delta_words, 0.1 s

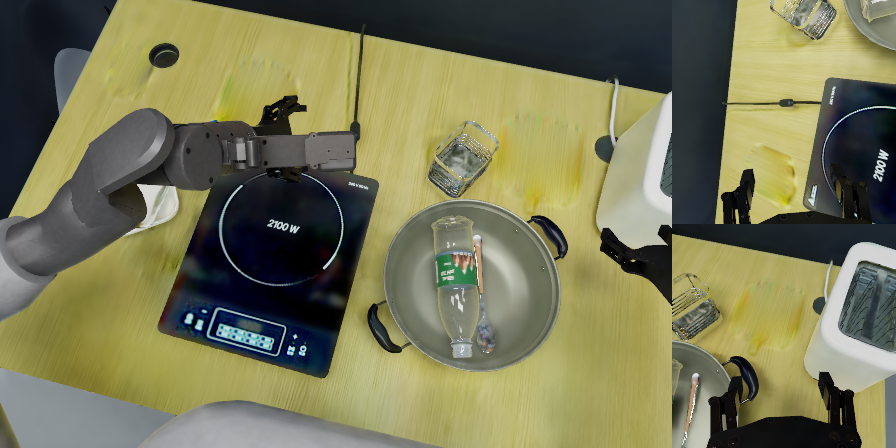R 411 675 241, -3 58 81, 100 -2 5, 72. L -49 622 360, 42 76 51, 1 55 -83, 72. Camera 884, 0 93 36, 100 0 0

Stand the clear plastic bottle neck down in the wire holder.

L right 37 down 2 near 1 tipaway 1 cw 4 tipleft 2
